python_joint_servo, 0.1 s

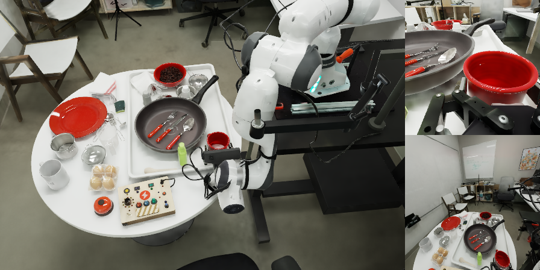R joints 44 83 0 -84 -44 93 -9, 366 108 49, 1 -97 -23, -100 -1 0, 88. Camera 513 874 1072, -7 -63 -78, -99 12 -1
arm.servo_j([0.776, 1.449, -0.003, -1.462, -0.773, 1.631, -0.160])
arm.gripper.move(0.088)

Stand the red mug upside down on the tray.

arm.servo_j([0.776, 1.451, -0.002, -1.459, -0.773, 1.630, -0.164])
arm.gripper.move(0.084)
